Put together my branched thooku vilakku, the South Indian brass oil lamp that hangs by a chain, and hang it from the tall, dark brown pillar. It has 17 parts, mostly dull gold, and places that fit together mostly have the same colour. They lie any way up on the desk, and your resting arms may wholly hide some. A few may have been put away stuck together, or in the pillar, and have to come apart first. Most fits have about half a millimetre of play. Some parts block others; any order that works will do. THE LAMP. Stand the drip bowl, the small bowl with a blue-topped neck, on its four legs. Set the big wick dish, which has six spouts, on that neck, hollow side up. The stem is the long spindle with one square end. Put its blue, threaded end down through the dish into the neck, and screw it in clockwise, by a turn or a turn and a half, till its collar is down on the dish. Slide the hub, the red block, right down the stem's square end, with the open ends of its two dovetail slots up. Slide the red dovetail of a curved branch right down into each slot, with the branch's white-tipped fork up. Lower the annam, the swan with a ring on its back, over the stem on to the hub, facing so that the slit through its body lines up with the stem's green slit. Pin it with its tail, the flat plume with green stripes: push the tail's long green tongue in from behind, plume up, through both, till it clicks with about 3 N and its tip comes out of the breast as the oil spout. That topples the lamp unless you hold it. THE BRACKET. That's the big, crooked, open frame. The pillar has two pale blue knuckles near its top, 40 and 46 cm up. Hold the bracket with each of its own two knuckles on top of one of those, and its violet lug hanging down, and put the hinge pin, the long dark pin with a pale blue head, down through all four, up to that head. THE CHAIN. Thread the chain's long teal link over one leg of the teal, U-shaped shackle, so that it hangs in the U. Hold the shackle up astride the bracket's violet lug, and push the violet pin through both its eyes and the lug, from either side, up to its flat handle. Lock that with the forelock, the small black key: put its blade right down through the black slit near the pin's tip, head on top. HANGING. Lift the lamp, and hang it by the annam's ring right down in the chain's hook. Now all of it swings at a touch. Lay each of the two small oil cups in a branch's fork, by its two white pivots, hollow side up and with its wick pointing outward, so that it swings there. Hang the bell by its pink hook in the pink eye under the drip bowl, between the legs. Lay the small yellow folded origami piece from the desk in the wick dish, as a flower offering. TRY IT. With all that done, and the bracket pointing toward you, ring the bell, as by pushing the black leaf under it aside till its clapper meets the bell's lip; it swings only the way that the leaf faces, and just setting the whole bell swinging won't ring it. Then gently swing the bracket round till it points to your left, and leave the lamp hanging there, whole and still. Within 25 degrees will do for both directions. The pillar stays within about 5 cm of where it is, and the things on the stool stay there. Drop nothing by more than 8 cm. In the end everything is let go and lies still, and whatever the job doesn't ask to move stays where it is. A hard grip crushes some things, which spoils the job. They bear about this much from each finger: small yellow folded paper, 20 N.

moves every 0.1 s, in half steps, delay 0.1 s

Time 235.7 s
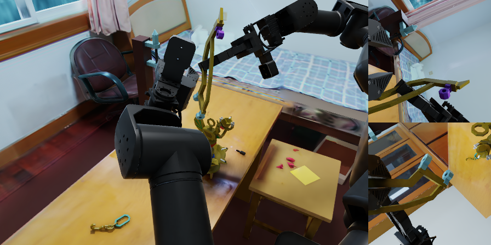C537 R511583424416522450532447422015e645576481 L494576412508515598594531487045e514599274

R497484499513492506490 L467486534501506486500
R497486499513492506490 L465486535501506486500
R497484499517490508490e484498500 L460484546500510481500
R496478500520490509490e481496500 L452482555503510477500
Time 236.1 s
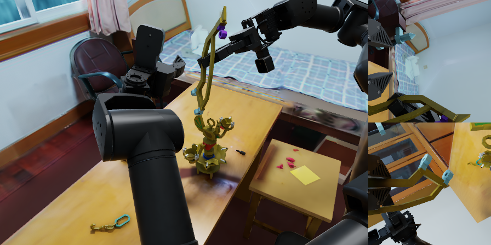C537 R510579424419524447542461418015e642575481 L486573423518513597596517480045e509600290

R496486500511494507490 L465486535501504486500
R496488498511494507490 L465488535501504486500
R496486498517490508490 L460482546502510480500
R496480498520488509490 L453486557500510477500
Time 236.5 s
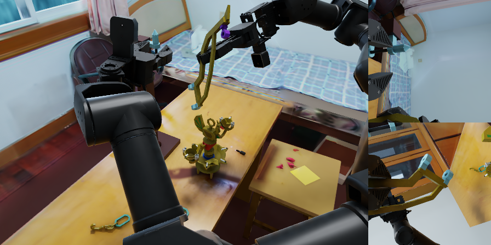C537 R510578424420525445548470417015e639573480 L480571430525510596597506475045e506598302

R497484502513494506490 L465488535501504486500
R496482500517490508490 L485492509
R495478499526484512490 L495496499
R495468499530484515490 L500496500
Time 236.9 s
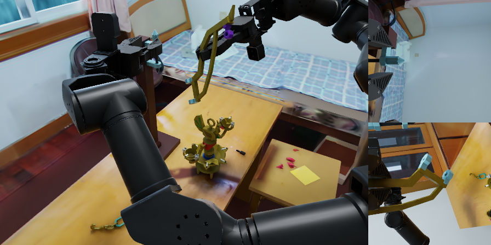C537 R509573424424529442558489419015e635570480 L476570435527508596596500473045e506596311

R495468499533484515490 L500496500
R493470500533484515490 L502496499
R493470497530484515490
R493472497530482515490
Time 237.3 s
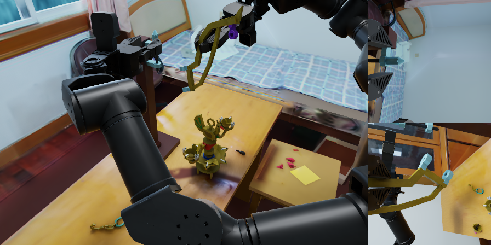C537 R508568424427533440566512426015e632565478 L476569435527508596596500473045e506595311

R493474500532482513490
R494484501519492507490
R495486499514492508490
R496488500520490509490
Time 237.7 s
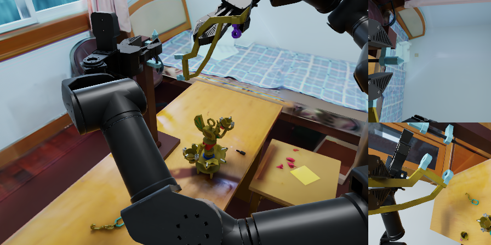C537 R507563423430539439572531437015e629561477 L476569435527508596596500473045e506595311

R496486500519490507490
R497490499509494504490
R496494500509496504490
R497494502515494505490
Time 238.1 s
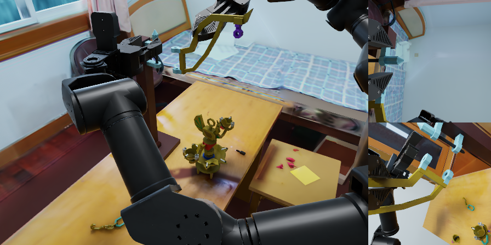C537 R507561423432541440573538443015e627560476 L476569434527508596596500473045e506595311

R497488499517492508490
R496488500516492507490
R497496499508494502490
hold
